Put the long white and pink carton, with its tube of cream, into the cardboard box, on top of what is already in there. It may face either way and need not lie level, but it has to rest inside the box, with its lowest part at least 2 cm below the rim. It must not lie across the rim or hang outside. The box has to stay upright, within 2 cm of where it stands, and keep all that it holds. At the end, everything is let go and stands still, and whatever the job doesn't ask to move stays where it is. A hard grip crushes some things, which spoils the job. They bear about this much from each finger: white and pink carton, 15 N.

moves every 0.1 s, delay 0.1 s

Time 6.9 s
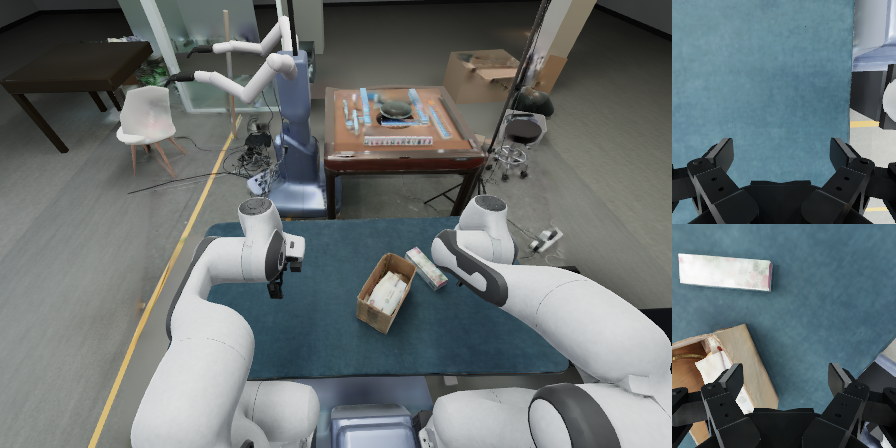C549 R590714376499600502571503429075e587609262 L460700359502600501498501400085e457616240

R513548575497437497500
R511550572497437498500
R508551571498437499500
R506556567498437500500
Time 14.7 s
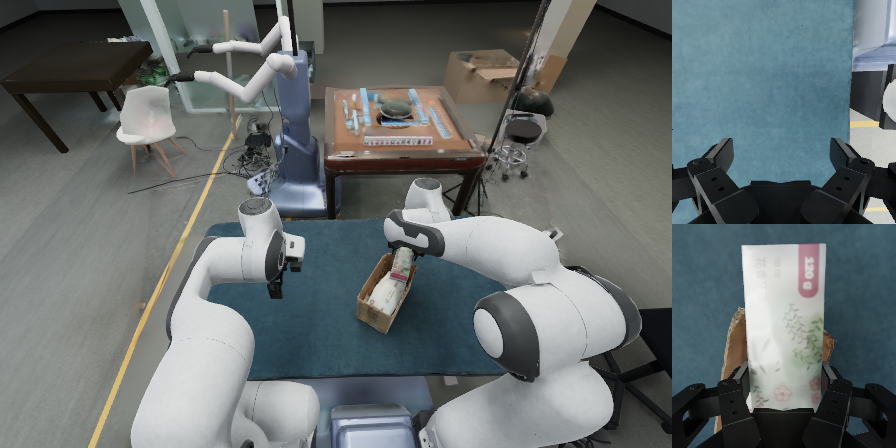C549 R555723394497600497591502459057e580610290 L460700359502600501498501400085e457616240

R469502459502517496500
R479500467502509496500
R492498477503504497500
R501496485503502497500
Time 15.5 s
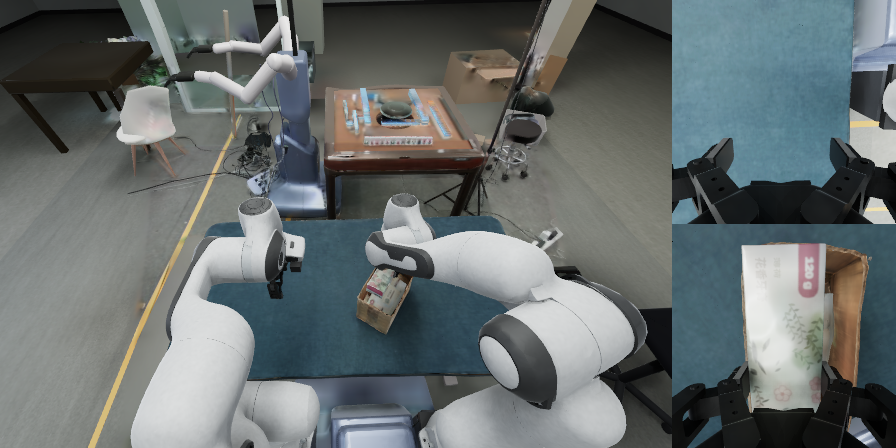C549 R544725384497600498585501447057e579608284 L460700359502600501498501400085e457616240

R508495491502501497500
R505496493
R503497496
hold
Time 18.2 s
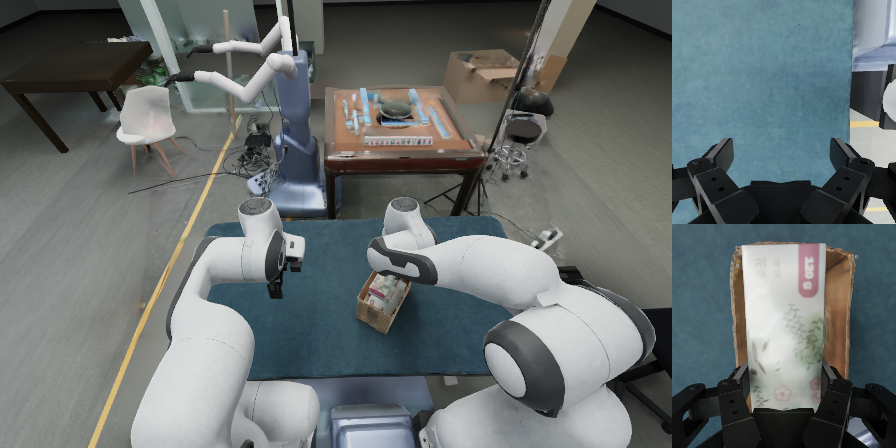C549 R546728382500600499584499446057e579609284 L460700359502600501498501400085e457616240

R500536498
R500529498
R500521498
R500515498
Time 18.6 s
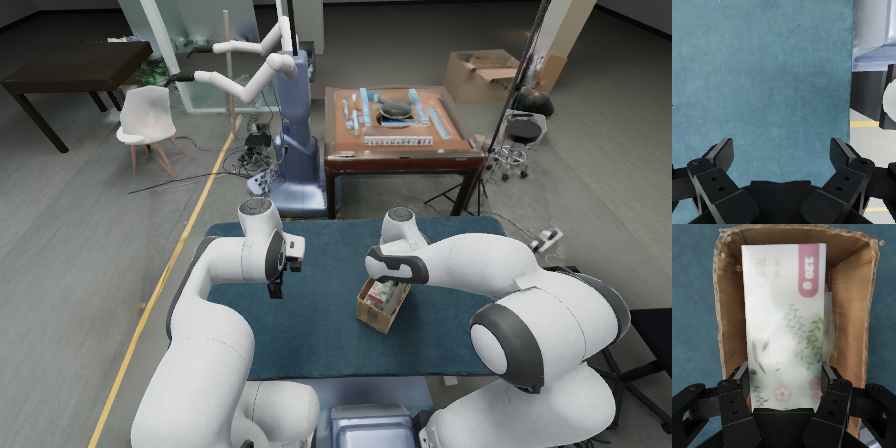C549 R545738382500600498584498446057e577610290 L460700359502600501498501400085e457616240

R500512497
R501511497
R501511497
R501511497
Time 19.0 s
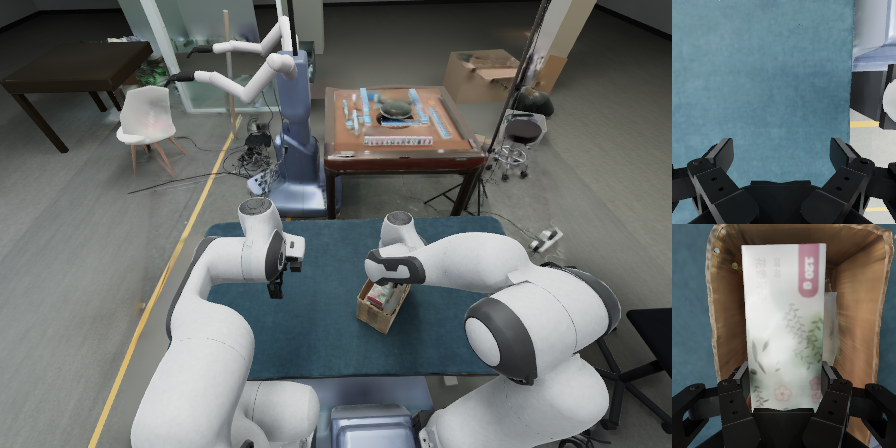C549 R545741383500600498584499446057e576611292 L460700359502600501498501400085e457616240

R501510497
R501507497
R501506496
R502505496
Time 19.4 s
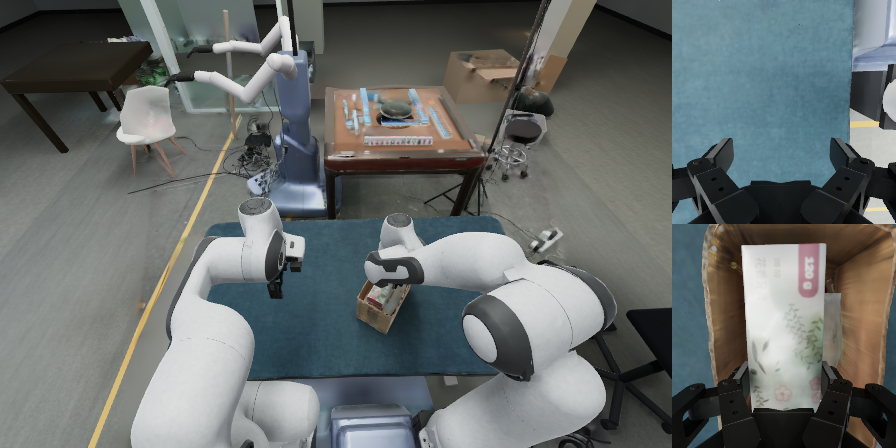C549 R545743383500600498584499446057e576611293 L460700359502600501498501400085e457616240

R502505496
R501505496
R501504496
R502504496
R502503495
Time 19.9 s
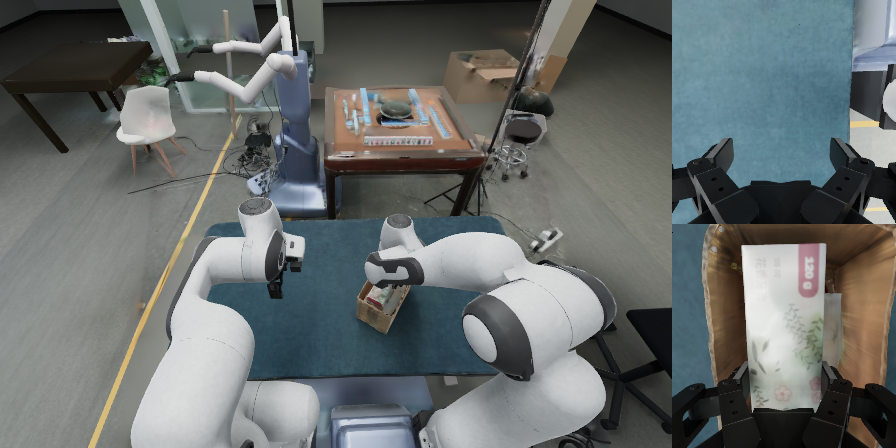C549 R545743383500600499584500446057e576611293 L460700359502600501498501400085e457616240

R502503495
R502502495
R502502495
R502502495
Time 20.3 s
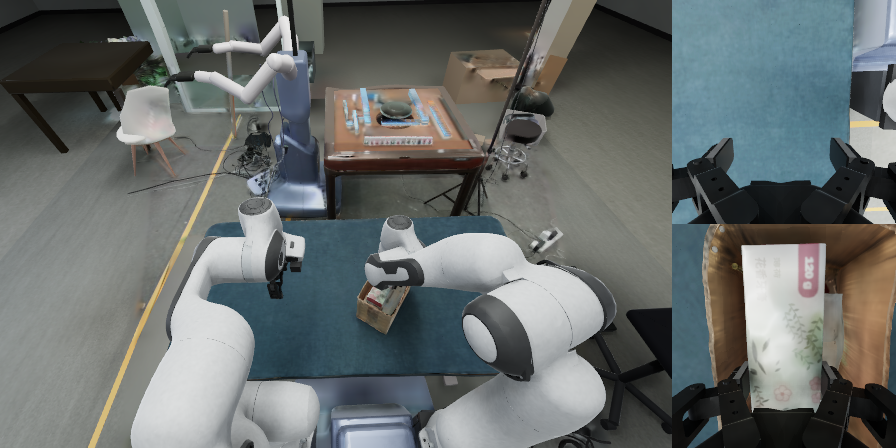C549 R545743383500600500584500446057e576611293 L460700359502600501498501400085e457616240

R502502495
R502502495499500500510
R502502495499500500510
R502502495499500500509
R501499499
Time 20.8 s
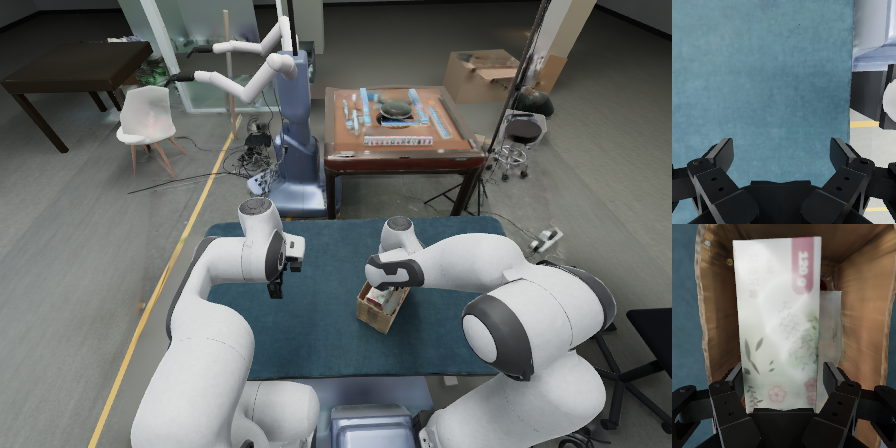C549 R546745381500600499584499446067e576611293 L460700359502600501498501400085e457616240

R500495503
R500494504
R500494504
R500494504
R499494503
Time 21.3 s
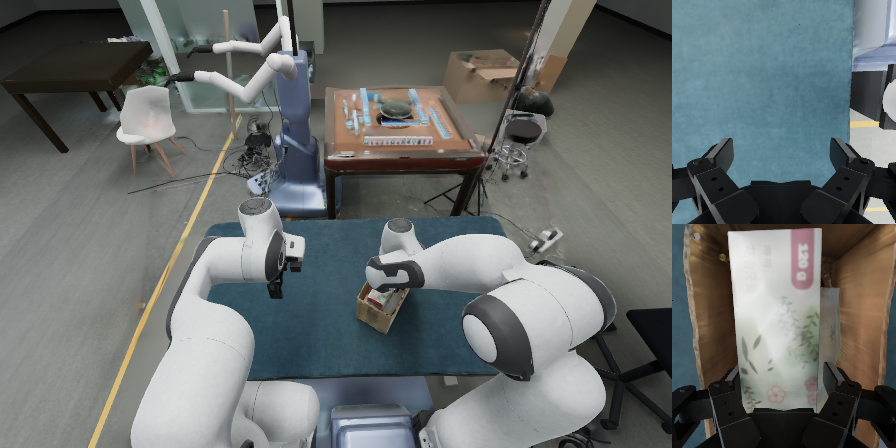C549 R546745381500600499584499446067e576611293 L460700359502600501498501400085e457616240

R499495502
R499485500
R500476499
R500455498
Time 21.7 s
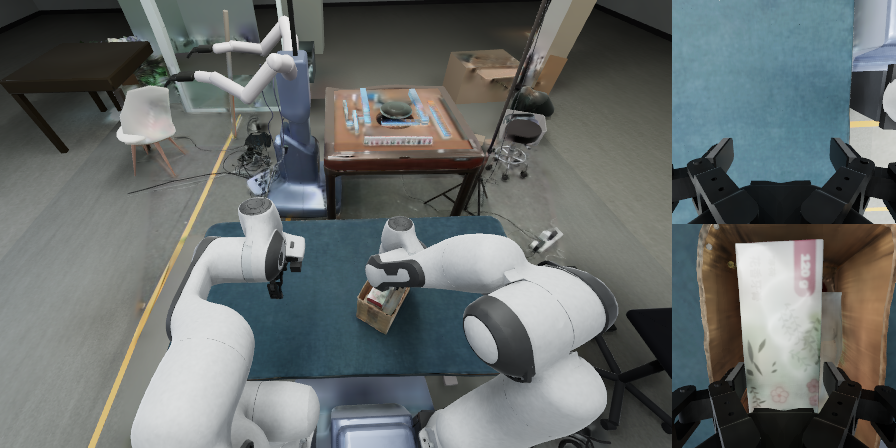C549 R545742383500600500584500446067e577610291 L460700359502600501498501400085e457616240

R501437497
R501425496
R501419495
R500443495
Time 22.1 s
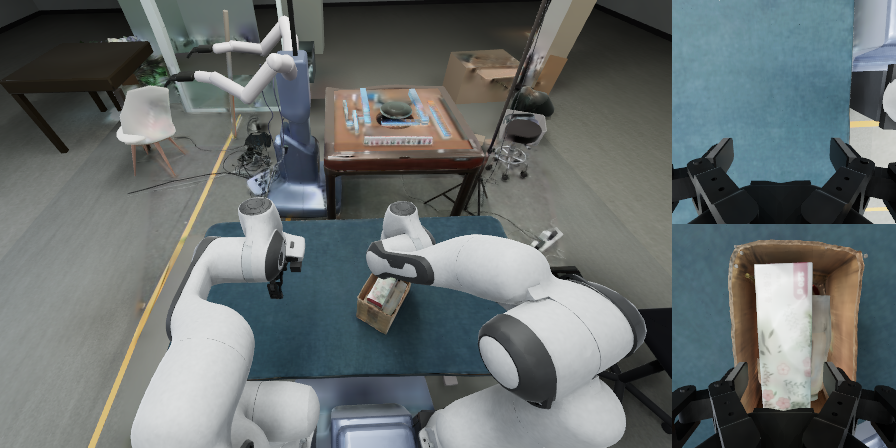C549 R546723383500600500584500446067e579608282 L460700359502600501498501400085e457616240

R500468495
R499493495
R499507496
R499510496497499500500
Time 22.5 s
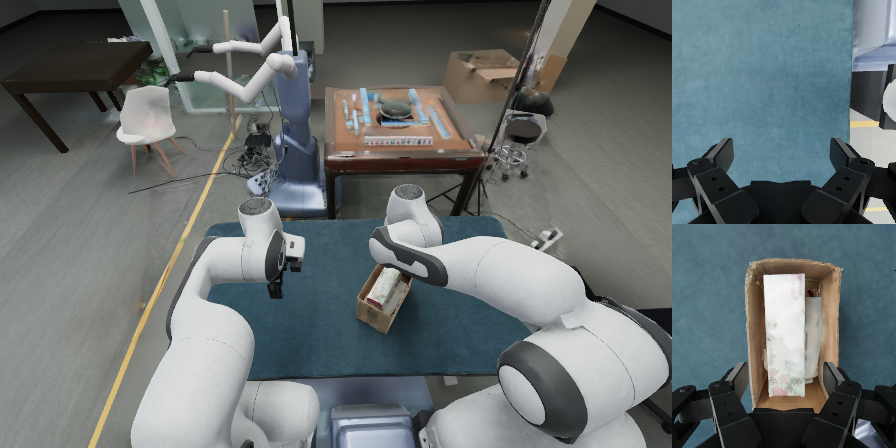C549 R546713383500600502584501446067e581607275 L460700359502600501498501400085e457616240

R499510497
R499509498
R499506499
R499503500
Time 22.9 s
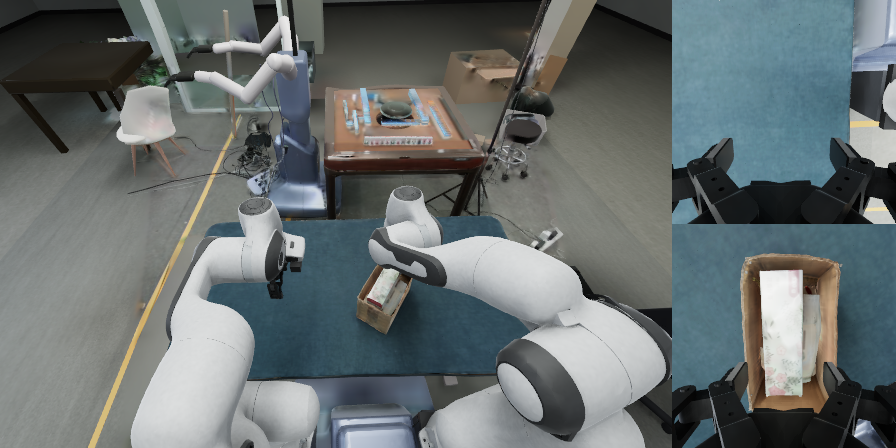C549 R546715382501600500584499446067e581608276 L460700359502600501498501400085e457616240

hold
R498498501
R498497501
R498497501
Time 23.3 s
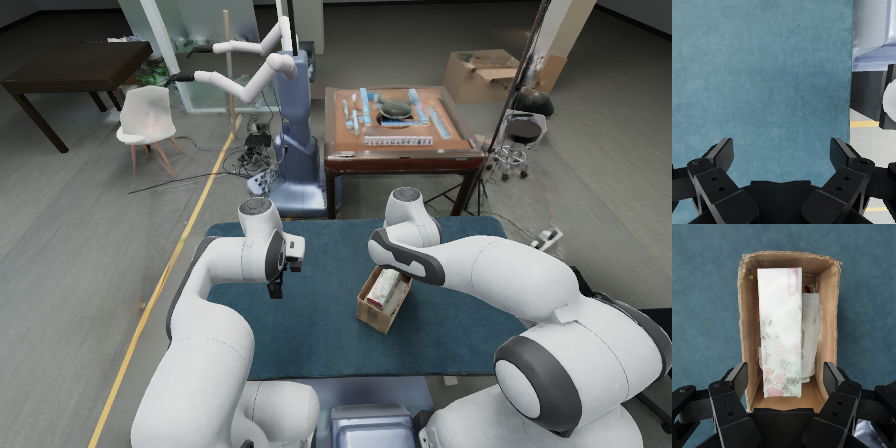C549 R546716382501600499584499446067e581608277 L460700359502600501498501400085e457616240

R498497501
R499497501
R499498501
hold
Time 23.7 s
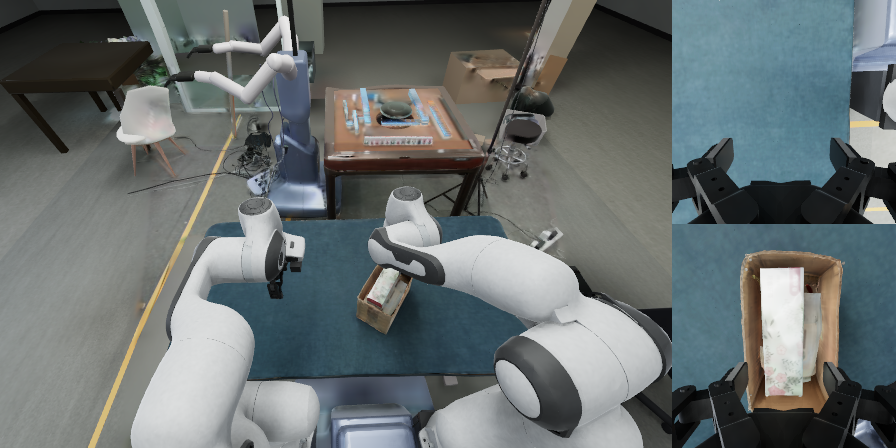C549 R545715382500600500585500447067e581608277 L460700359502600501498501400085e457616240

hold
hold
hold
hold
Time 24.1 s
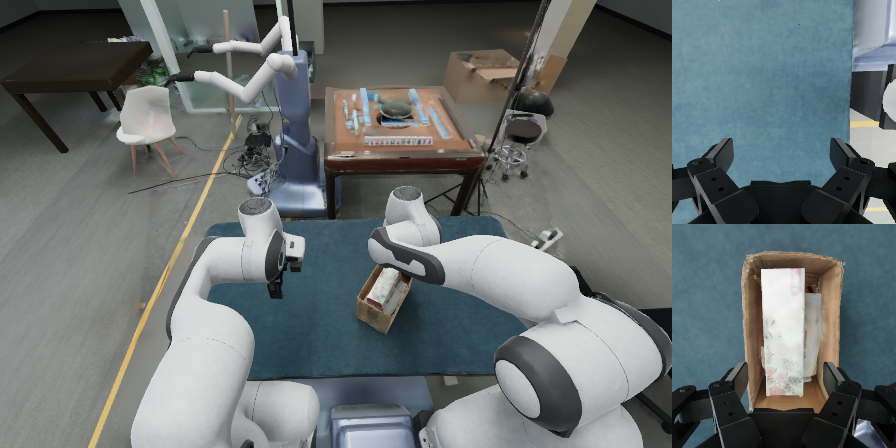C549 R545715382500600500585500447067e581608277 L460700359502600501498501400085e457616240

hold
hold
hold
hold
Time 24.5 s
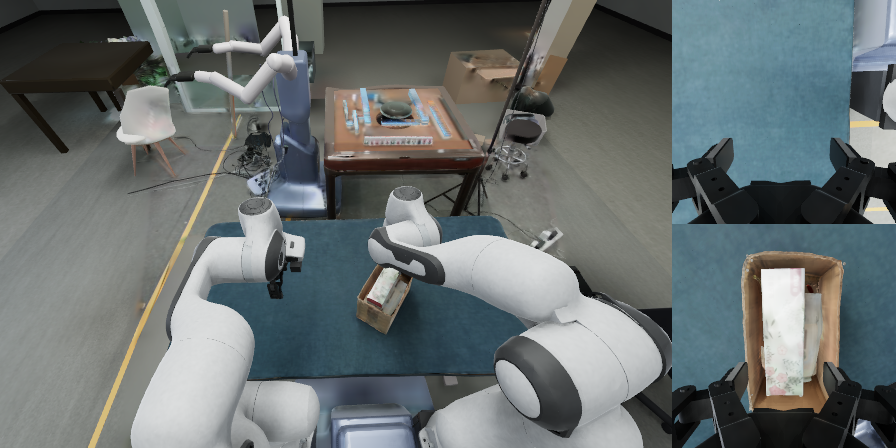C549 R545715382500600500585500447067e581608277 L460700359502600501498501400085e457616240

hold
hold
hold
hold
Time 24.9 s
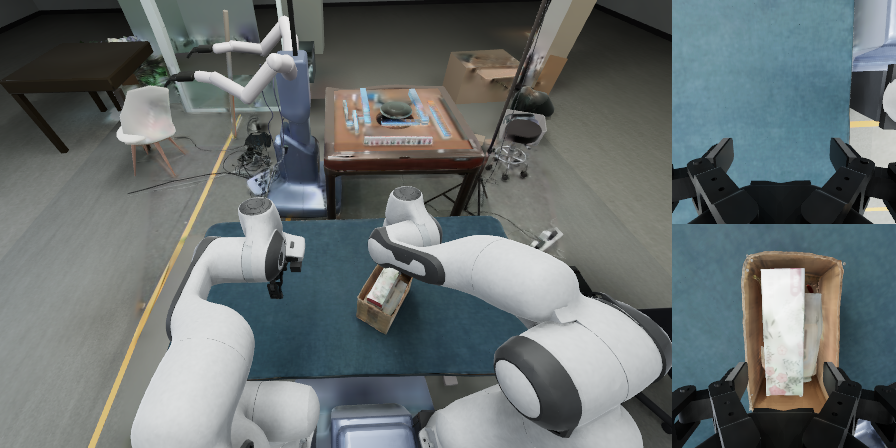C549 R545715382500600500585500447067e581608277 L460700359502600501498501400085e457616240

done
